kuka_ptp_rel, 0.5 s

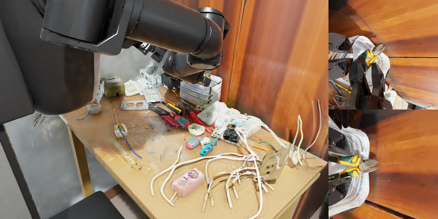R joints 108 -170 -69 -73 -104 -12 -52, 616 49 82, 82 11 -56, 13 -99 0, 46. L joints -20 17 -9 -93 -10 39 -56, 579 119 112, 50 -66 -56, -80 -60 -1, 7. Camera -183 -643 595, 54 65 -53, 77 -64 0

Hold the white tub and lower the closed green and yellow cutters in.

R: PTP_REL {A1 -0.01, A2 0.08, A3 -0.24, A4 0.00, A5 -0.38, A6 0.21, A7 0.11}
R: GRIP(57.1)
L: GRIP(5.8)
